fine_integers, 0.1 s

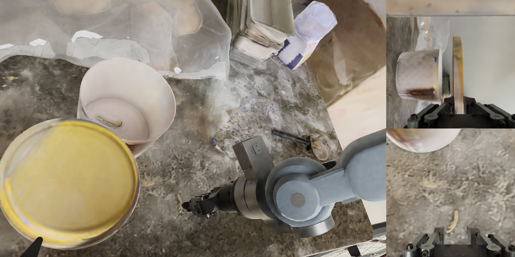R 333 -141 42, 24 9 -97, 29 -96 -2, 31. L 263 163 181, 84 -54 1, 0 0 100, 14. Camera 162 200 708, 41 -46 -79, -21 -89 41
33272,-14105,4189,-30302,-4384,-3957,3130,26264,16278,18104,14199,7799,7826,1389

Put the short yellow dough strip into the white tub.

33266,-13997,4082,-30308,-4350,-3949,3214,26264,16270,18091,14198,7802,7821,0
